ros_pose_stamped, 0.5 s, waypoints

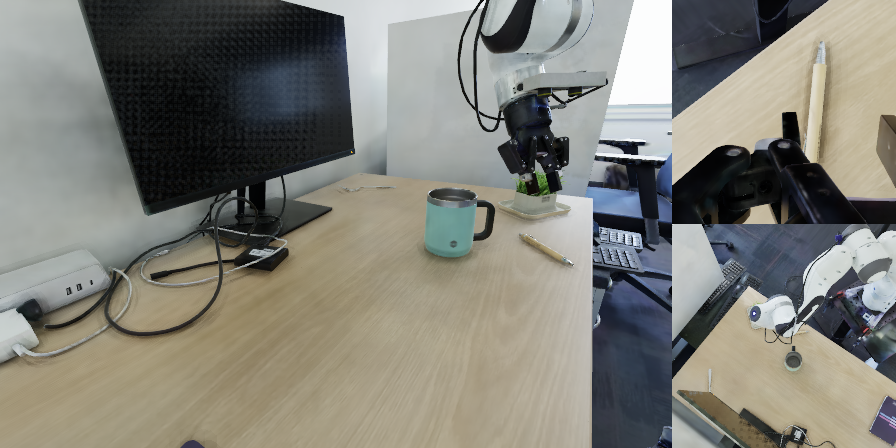R 487 -86 118, -48 18 -86, 30 95 3, 45. Camera 186 539 302, 80 -46 -38, -52 -85 -5
pose: {position: {x: 0.4867, y: -0.0856, z: 0.1181}, orientation: {x: -0.145, y: -0.953, z: -0.054, w: 0.259}}
gripper: {position: 0.0446}

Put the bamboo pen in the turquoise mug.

pose: {position: {x: 0.5043, y: -0.0880, z: 0.0138}, orientation: {x: -0.184, y: -0.906, z: -0.079, w: 0.374}}
gripper: {position: 0.0367}
